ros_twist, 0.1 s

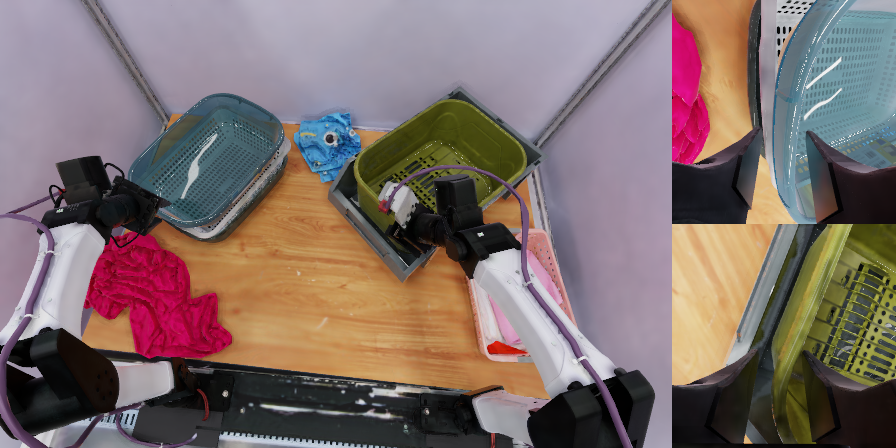R 352 -140 151, 42 54 -73, 89 -41 21, 41. L 360 409 146, 57 17 -80, 78 -43 46, 41. Camera 39 -11 831, 42 2 -91, 8 -100 1

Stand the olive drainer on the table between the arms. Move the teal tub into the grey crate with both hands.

right_twist: {linear: {x: -0.005, y: 0.005, z: -0.003}, angular: {x: 0.01, y: 0.04, z: 0.01}}
right_gripper: {position: 0.000}
left_twist: {linear: {x: 0.000, y: 0.000, z: 0.000}, angular: {x: -0.05, y: -0.02, z: 0.03}}
left_gripper: {position: 0.000}
